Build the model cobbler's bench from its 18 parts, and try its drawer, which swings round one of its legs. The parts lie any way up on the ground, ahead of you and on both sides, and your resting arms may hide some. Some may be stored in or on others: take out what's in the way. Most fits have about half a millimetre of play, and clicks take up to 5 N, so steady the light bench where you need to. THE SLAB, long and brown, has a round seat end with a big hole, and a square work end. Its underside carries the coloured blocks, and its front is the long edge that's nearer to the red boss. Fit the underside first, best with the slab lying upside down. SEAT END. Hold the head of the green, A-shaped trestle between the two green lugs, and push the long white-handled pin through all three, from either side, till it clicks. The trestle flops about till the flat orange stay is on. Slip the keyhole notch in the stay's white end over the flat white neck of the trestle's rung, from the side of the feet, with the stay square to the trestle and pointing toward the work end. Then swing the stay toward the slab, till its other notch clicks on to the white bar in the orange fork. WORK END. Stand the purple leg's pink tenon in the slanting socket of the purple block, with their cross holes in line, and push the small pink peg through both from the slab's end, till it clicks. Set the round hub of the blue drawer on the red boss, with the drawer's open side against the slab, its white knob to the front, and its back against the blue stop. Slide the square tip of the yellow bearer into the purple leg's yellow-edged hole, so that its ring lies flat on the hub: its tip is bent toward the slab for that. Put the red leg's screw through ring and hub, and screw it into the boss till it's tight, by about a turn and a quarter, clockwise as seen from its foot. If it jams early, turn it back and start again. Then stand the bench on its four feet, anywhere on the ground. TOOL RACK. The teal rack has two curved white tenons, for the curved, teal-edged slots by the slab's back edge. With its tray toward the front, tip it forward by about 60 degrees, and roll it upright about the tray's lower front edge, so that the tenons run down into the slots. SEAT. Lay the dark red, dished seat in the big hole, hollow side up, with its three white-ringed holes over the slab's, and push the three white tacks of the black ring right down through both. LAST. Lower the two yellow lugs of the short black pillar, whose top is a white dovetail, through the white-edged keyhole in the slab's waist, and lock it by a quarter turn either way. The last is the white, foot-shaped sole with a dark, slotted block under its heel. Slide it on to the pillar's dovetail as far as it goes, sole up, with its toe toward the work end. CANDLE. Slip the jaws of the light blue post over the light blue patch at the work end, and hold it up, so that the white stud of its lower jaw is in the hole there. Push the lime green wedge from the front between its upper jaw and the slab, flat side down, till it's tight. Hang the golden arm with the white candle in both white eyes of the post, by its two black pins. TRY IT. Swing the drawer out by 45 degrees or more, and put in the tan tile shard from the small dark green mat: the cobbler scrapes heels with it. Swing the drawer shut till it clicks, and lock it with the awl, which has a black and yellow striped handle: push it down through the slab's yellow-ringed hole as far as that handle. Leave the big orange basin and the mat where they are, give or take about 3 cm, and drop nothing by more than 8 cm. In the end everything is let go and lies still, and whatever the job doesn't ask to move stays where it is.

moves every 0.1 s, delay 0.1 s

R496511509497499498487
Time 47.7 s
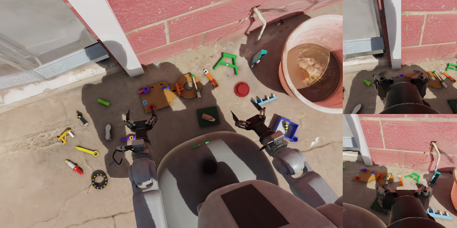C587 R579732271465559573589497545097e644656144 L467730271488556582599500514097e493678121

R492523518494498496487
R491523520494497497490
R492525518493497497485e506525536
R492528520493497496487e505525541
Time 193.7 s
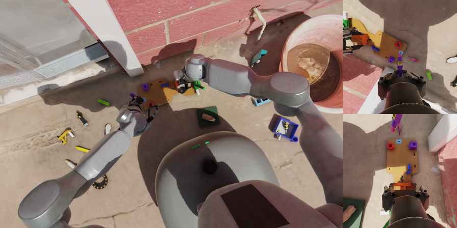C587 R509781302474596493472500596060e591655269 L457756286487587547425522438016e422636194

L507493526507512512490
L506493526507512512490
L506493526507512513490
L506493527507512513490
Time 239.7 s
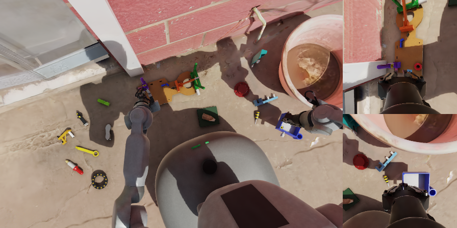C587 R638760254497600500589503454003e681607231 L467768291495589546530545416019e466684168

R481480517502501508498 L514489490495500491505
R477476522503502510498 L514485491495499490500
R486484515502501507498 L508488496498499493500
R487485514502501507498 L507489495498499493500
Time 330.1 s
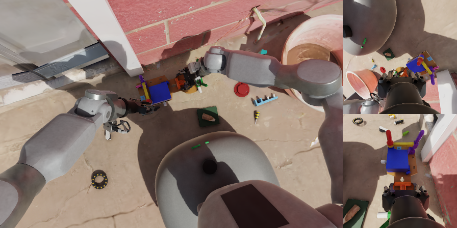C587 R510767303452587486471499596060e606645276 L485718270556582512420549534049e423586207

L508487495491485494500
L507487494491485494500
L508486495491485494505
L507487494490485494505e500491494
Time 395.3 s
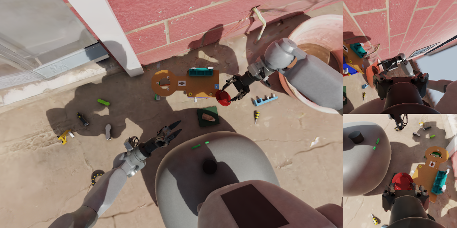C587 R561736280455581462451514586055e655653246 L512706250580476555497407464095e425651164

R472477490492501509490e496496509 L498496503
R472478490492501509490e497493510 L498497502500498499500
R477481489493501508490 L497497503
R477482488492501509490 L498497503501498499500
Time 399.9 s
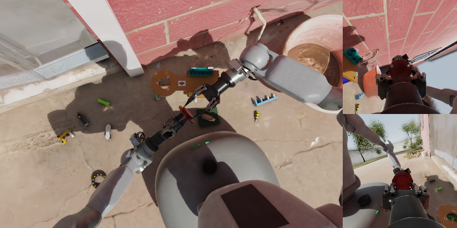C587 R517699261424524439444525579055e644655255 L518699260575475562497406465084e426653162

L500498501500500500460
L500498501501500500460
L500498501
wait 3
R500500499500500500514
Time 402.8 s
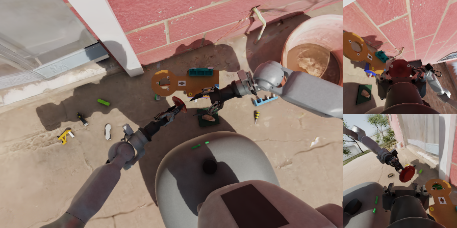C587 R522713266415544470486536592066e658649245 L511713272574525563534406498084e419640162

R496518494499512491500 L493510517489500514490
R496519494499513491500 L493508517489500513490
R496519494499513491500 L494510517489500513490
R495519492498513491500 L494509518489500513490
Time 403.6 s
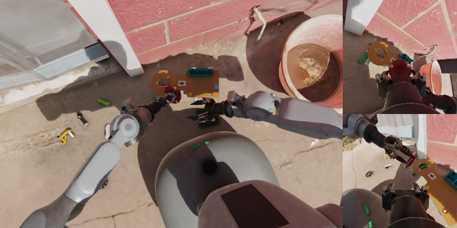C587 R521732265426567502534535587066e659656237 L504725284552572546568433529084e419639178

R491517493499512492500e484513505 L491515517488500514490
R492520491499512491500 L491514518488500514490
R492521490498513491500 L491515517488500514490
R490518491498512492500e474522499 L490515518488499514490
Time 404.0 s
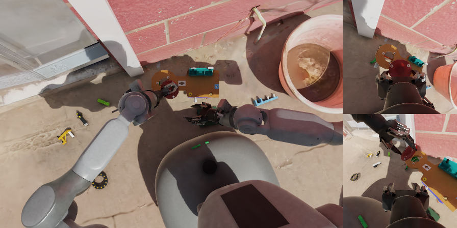C587 R520740264439577516556529577066e653663236 L501732290536588531580454539084e424640195

R490518494499513492500e472519504 L490516517488499514490
R492521494499513491500 L490515518488499514490e527493550
R492523490498512491500 L489515518487499515490e531492550
R491522492498513491500e464521499 L486517518488499515490
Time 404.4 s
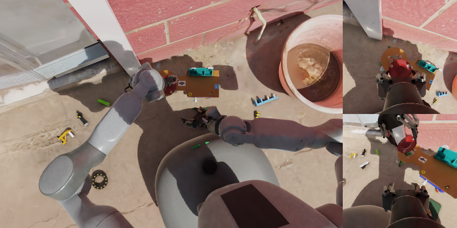C587 R518748262454585525574521564066e642672234 L497738296516598514586479546084e435640213

R491521495499513491500e463517502 L488519517489499513490
R493512496500507495500 L490513510493499508490
R494512494499506496500 L494512506497499504490
R498514497499508494500e477508501 L494514503
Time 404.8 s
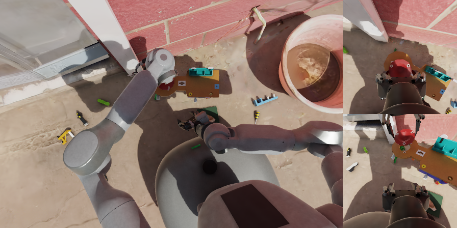C587 R517755261467589531585513552066e631678234 L495744301502600501588498547084e447640227

R494513495499508495500e475508502 L499515501499500502490
R494508498500504496500 L498511500
R496508497499504497500 L500508500
R497508499499504497500 L499507500
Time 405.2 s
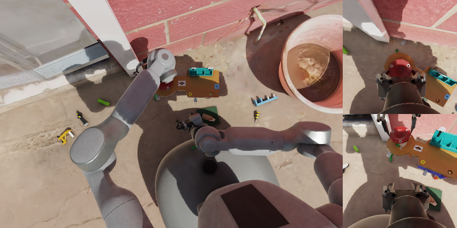C587 R516759260476592533590508543066e623681233 L494749301500600500588500548084e450642228

R497508498499505497500 L500507500
R497508498500505496500 L500506500
R496508497500504497500 L500506500
R496508497499504497500 L500506500
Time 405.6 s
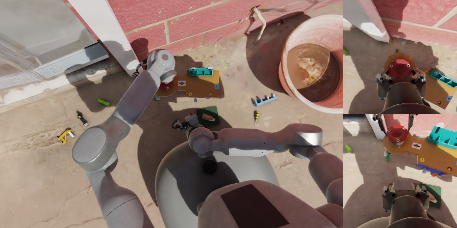C587 R515762260484593534593503536066e618683232 L493751301500600500588500548084e451643228

R499505499499502498500 L501504500
R497502499e496499504
R499501500
hold
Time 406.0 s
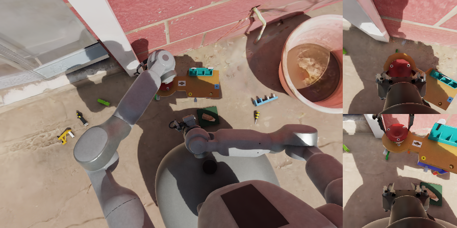C587 R515763259486593533594502534066e615684231 L493752301500600500588500548084e452643228

hold
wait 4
L500503499499500499490
L500507499
L500506499
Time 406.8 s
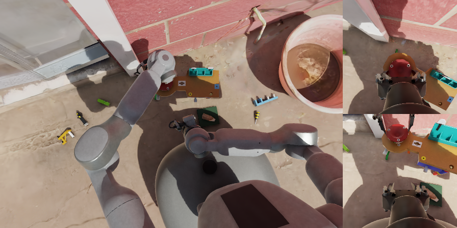C587 R515764259486593533594502535066e615684232 L494753301500600500588500548084e452643229

L500505499
L500506500
L500507499
L500506499
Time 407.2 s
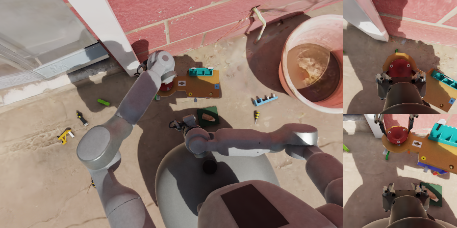C587 R515764259486593533594502535066e615684232 L494756301500600499588500548084e453644229

L500505500
L500503500
hold
hold
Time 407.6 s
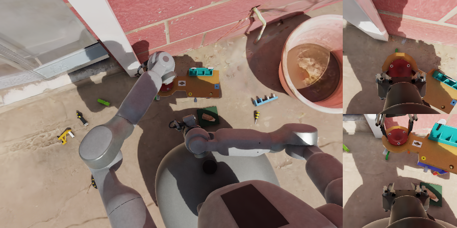C587 R515764259486593533594502535066e615684232 L494757301500600499588500548084e454645229

hold
L500500500499500500514
L500500500499499500514
L499500500500499500512
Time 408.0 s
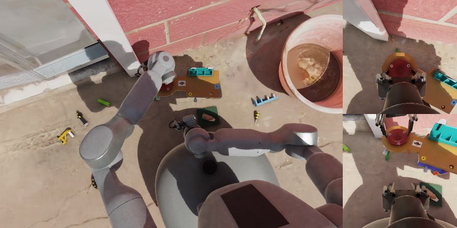C587 R515764259486593533594502535066e615684232 L494757301500600499588500548089e454645229

hold
hold
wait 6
R500500501 L500487500
R501500502500499501500 L500475500
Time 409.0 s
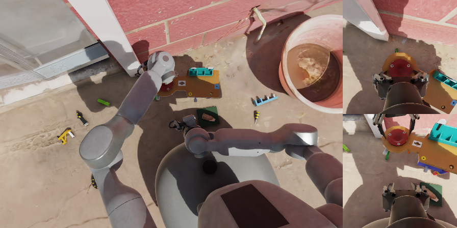C587 R515764259486593533594502535066e615684232 L494757301500600498588501548096e453645229

R502500503 L495469495501499500500
R503500503500498501500 L491470487501498500500
R499499502 L493482488
R500499502 L493494485500498499500
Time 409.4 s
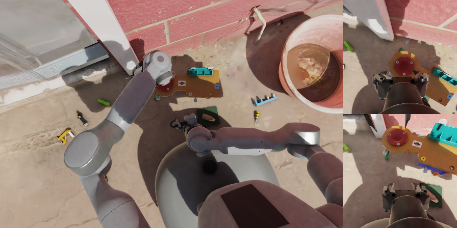C587 R516764260484593533593503536066e617683233 L490747297499600499586501551096e446641225

R499499501500499501500 L487502476500496499500
R500499501499498501500e503496507 L478506469500494500500
Re503496508 L490503480
R500499502 L491503480500498500500
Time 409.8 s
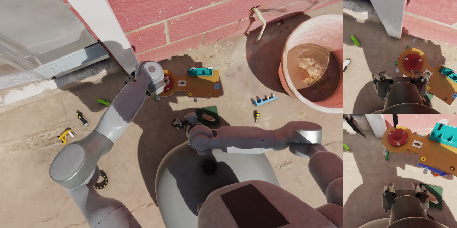C587 R516764261483593532593504538066e618682234 L484747289500600499583501556096e438640217

R500499500500499501500 L486503475500496500500
R500499501 L479506468500495500500
L489503480
R499499501500498501500 L490503480500498500500
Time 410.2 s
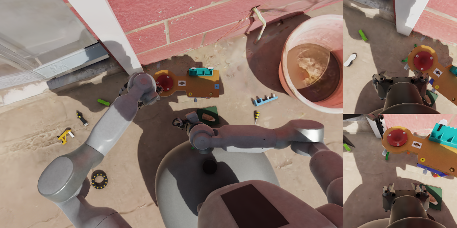C587 R516764261482593532592505538066e619681235 L477748279500600499579501561096e431640209

R500499501 L486504475500496500500
R501499502 L479506468500495500500
L489504479
R499499501500498501500e502496507 L490504479500497500500
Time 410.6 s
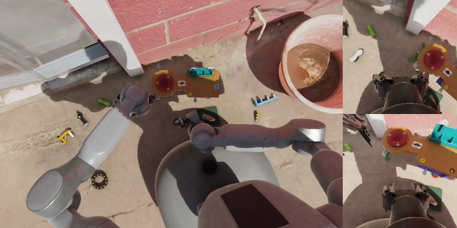C587 R517764262481593531592505540066e620681236 L470750269500600499576500565096e425638199

R500499501e503495509 L486504475500495500500
R502499503 L478506468499495500500
L489504480e494501479
R499499500500499501500 L489504479500497500500e494501479
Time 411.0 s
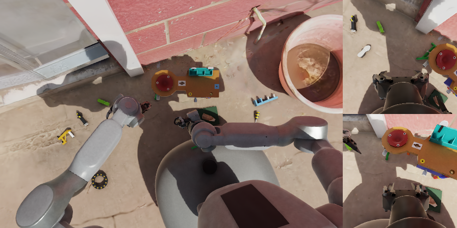C587 R517765263480593531591506541066e621679238 L464752261500600499572501570096e421637191

R499499500499498501500 L486503475501495500500
R500499502 L478505469500495501500
R500499502 L490503480
R500499501500499501500 L490504480499497500500
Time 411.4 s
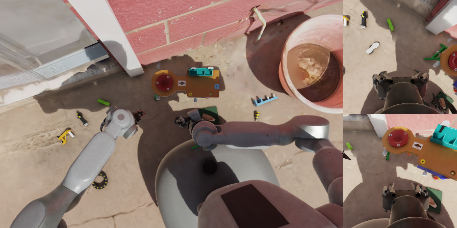C587 R517765263479593530590507543066e622679239 L457753250499600499567501574096e418634180

R500499501 L485504475500495500500
R501499502500499501500 L478506467500494500500
R499498501e502495507 L489504478
R500499502500499501500e502495508 L489504479499497500500
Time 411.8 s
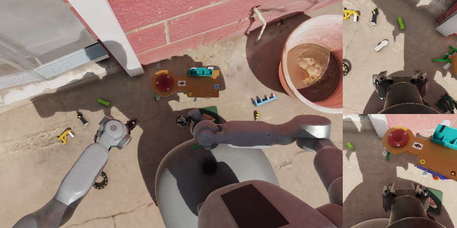C587 R518765263478593529590508543066e623678240 L450755241500600500562501578096e415631172

R499499501 L486504475500496500500
R501500501500498500500 L478506467499495500500
L488504478
L488504479500497500500
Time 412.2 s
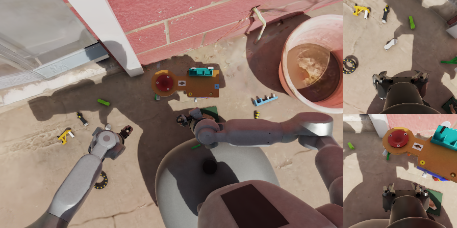C587 R518765264477593529589508545066e623677241 L444756232500600499558501582096e414627165

R500499500500499501500 L486505474500495500500
R500500501 L479506465499494501500
R501500502 L489504479
R500499501500498501500e502495507 L488504478500497500500
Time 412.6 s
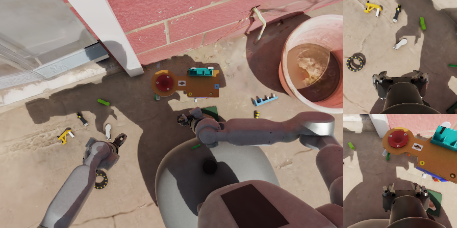C587 R518765264476593529588509546066e624676242 L438758223499600500552500585096e413623159

R501500502e503494508 L485505475500496500500
R502500503 L478506465499495500500
L487504479499497500500
R500500500499499501500 L485504477499496500500
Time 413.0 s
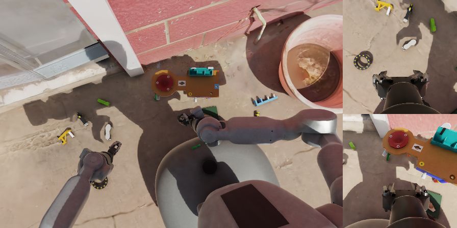C587 R518765265475593528588509547066e625675244 L432759214500600500548500588096e413618154

R500500501 L485505475500495500500
R502500503500499501500 L477506464499494501500
L487504478499497500500
R501500501500498500500e502495507 L486504477499497500500
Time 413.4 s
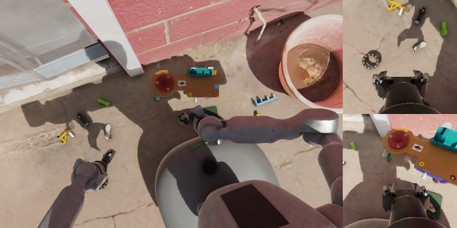C587 R518765266474592527587510548066e626674244 L425761205499600500542500591096e413614149

R500500501e501494508 L484505475500495500500
R500500502499498501500 L477506464499494501500
L486504477499496500500
R502501503 L486504477499496500500
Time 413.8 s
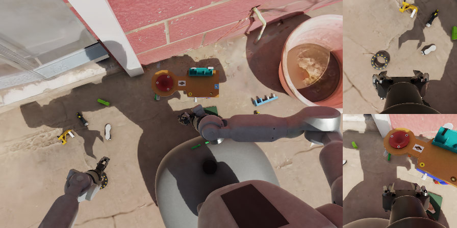C587 R518765266472592526586511550066e626673246 L419762195499600500537500593096e413611146

R501500503 L483505475500496500500
R501500503500499501500 L478506466499495500500
R501500503 L486504476499496500500
R502501503 L488503481499497501500
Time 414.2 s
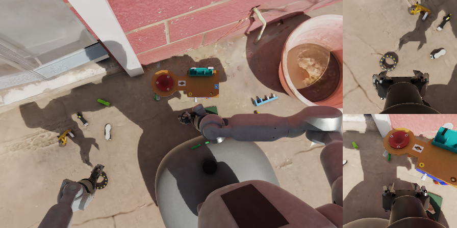C587 R519765266472592526586512550066e627672246 L412764186499600500531500595096e414608144

R501500502500498500500e500493509 L490503484500497500500
Re500493510 L489503482499497500500
R502501502 L491502484
L494502488500498500500
